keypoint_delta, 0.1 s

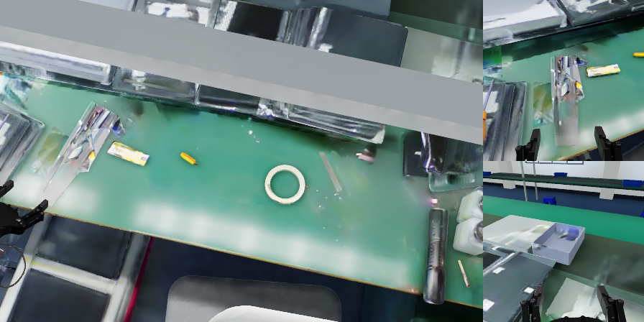R 401 799 339, -18 22 96, 98 0 18, 70. L -400 1000 225, 41 53 74, 88 0 -48, 70. Camera 1089, 0 96 28, 100 0 0

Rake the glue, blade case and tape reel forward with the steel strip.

done
